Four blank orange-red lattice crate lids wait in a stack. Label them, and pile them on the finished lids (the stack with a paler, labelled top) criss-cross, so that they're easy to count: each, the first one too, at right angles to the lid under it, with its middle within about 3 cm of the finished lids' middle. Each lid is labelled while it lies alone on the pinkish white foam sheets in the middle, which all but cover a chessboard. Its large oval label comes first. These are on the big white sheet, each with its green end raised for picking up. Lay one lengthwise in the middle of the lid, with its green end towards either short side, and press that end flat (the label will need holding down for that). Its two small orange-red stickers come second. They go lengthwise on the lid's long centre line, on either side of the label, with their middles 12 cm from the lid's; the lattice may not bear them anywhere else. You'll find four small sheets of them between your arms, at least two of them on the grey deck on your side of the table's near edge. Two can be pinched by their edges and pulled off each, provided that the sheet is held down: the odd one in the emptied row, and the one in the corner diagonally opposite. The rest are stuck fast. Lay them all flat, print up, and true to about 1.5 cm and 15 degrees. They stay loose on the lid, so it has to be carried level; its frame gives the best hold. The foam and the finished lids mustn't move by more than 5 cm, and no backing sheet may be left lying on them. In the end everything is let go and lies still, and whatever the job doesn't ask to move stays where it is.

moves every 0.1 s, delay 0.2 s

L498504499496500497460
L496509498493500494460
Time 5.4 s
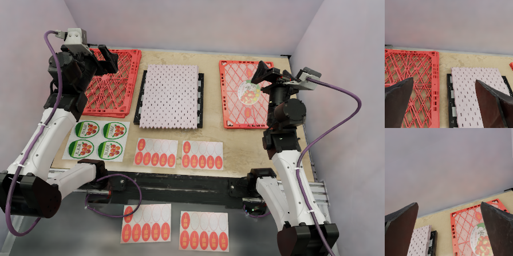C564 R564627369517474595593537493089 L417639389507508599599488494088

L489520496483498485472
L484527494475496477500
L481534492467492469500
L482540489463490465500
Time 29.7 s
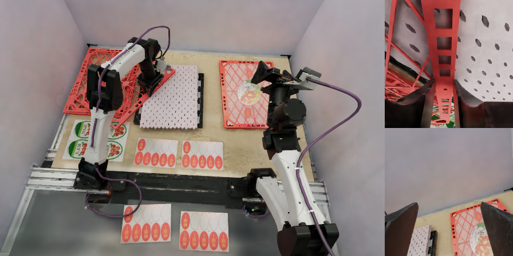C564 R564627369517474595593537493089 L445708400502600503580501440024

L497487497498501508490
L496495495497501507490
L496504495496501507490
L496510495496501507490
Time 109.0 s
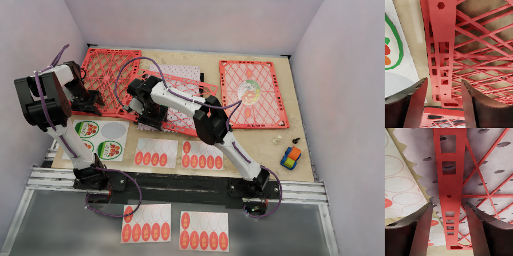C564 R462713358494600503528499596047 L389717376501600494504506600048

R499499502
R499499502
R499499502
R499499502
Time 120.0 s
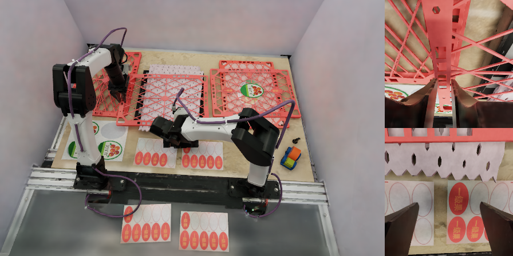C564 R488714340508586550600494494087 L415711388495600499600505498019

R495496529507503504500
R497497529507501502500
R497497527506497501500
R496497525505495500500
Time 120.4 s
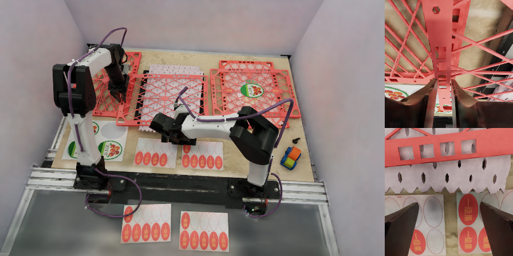C564 R487713346506585553599500488087 L415711388495600499600505498019

R496498524505494500500
R496498524505493500500
R495498521505495500500
R495498518505496501500
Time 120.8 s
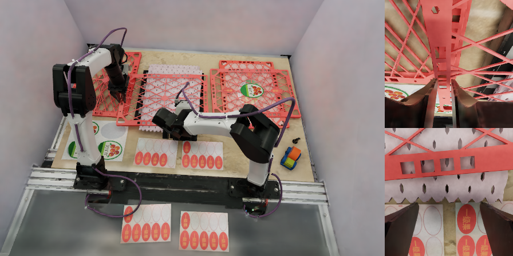C564 R487713350504585553600500493087 L414711388494600498600506498019

R494497508505497501500
R494495503505498501500
R494495503505499502500
R495495505505499502500
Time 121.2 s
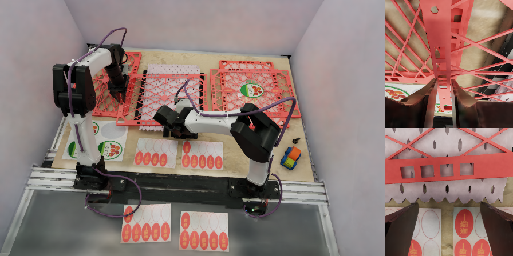C564 R487713351504585553600499495087 L414711388493600498600507498019

R495495505505499502500
R496495505505500501500
R495494505505500501500
R495494506505500502500
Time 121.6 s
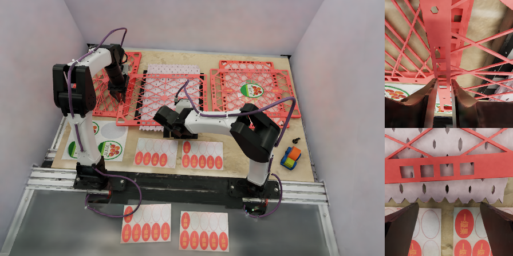C564 R487713350503585553600499495087 L414711388493600498600507498019

R496494506505500501500
R497495506504500501500
R498495506504500501500
R499495506504500501500
R499496505503500501500
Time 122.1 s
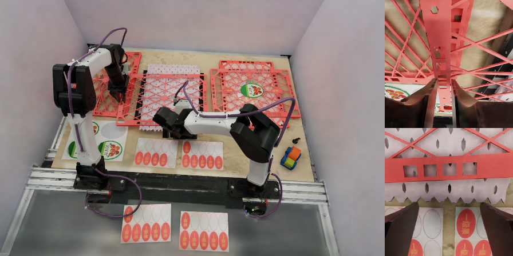C564 R486713350503584554600500495087 L414711388493600498600507498019

R499496504
R499496502
R499497501
R500498501
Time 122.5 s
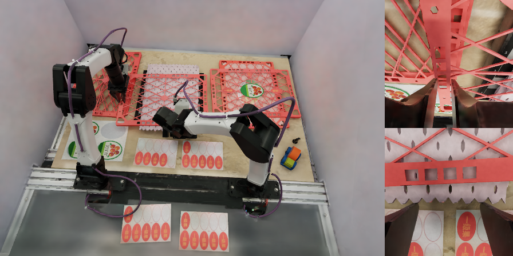C564 R486713351503583556600500495087 L414711388493600499600507498019

hold
hold
hold
hold
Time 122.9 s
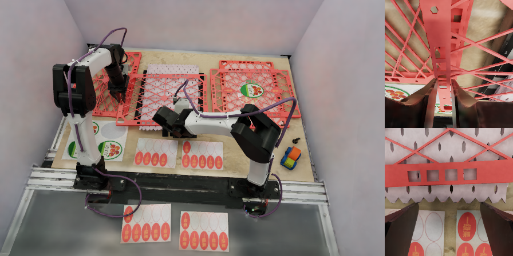C564 R486712352502582557600500496087 L414711388493600499600507498019

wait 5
R500490498 L500499500500500500514
R500480498 L500499500500499500512
R514473483493495497500 L501499501500500500510
R527469469487490493500
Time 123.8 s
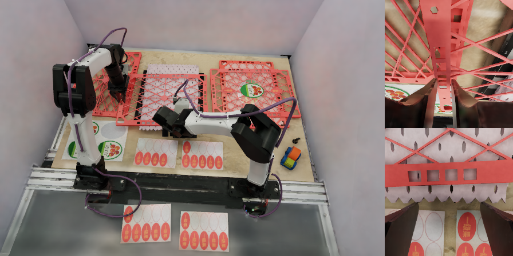C564 R486711352502582557600500496087 L414711388493600499600507498031

R546481448478483489460 L501486501
R559496432471478486460 L501473502
R570513420466474483460 L496461484503500500500
R576521414462471482460 L492454468507500500500
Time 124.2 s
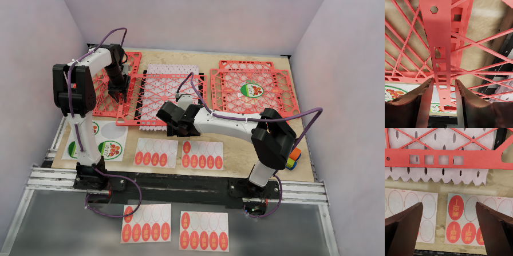C564 R495701341497588547599498510046 L414709388493600498600507498031

R571519416463471485460 L485464438511500500505
R566515419464471488472 L480473423515500500505
R552510434469477491494 L475486420519500500500
R540507447474482493500 L474495426521500500500
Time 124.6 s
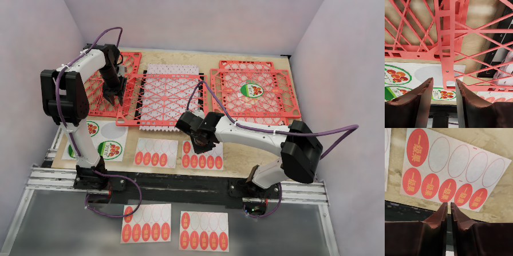C564 R512705322498597523594494534000 L411701370493600500600507497035

R525505464481489494500 L476502433523501501500
R516504475486494495500 L477504433522502501500
R511503482490497496500 L482513448518503501500
R510503485491498496500 L486521462514504500500
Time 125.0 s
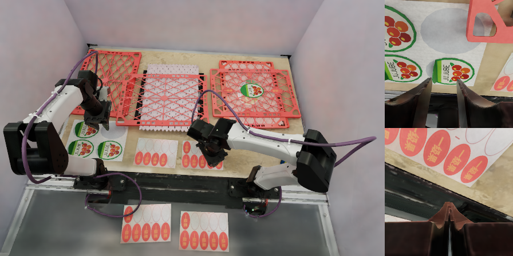C564 R518707312498600508588498548000 L401701338493598520600507501035

R510503486492499496500 L494524483507505500500
R509503486492500495500 L498521497504505499500
R508502489493500496500 L500510509505505500500
R506502492495500496500 L499503513506503500500
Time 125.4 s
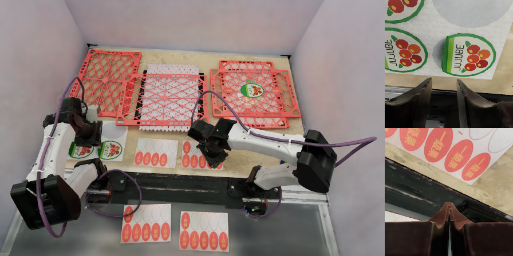C564 R519707310498600506587499549000 L398707329493597525600507501035

R504502495497500497500 L499501511505502500500
R502502498 L500500509504501499500
L500501507504501499500
L501501507504501499500
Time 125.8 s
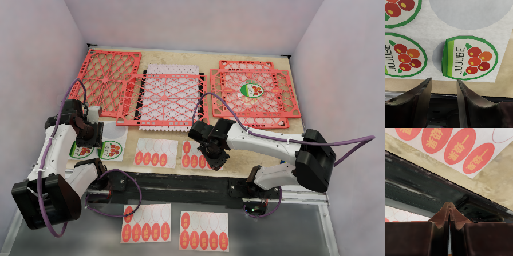C564 R520707308501600501587499549000 L398708330493596527600507498035

L500501506503500499500
L500500504
L499500502
L499500501
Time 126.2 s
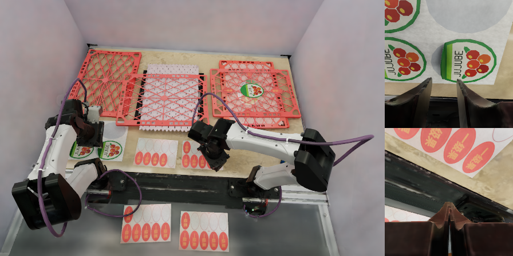C564 R521707308501600501587499549000 L398708332495595530600506497035

hold
hold
hold
hold
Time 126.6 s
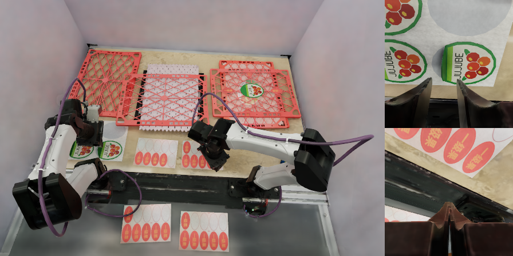C564 R521707308501600501587499549000 L398708332495595531600506498035

R497500501500495501500 L499511499
R494501501500490501500 L498521499499500501500
R486502503500476500500 L498526500
R479502505501463501500 L497524502
R469500508501450503500 L496514507503501502500
R462498512502443506500 L496508508504501503500
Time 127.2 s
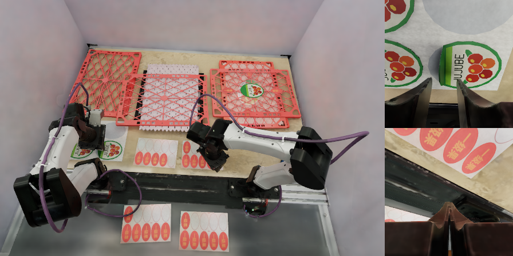C564 R519710307506600498575496566000 L398716330496596526600505498035

R460498513502439506500 L496502507504500502500
R461499513502437506500 L497500505502500502500
R463499513502436505500 L498500503501500502479
R463499513502435505500 L498500502501500501479
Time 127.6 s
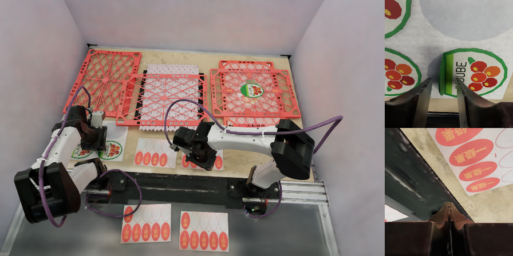C564 R509711309505600500529499596000 L398718331495596529600506497032

R463499513502435505500 L498500501500500501471
R462499512501434505500 L498500500500500501485
R463499512501434505500 L499500500500500501493
R462498512501434505500
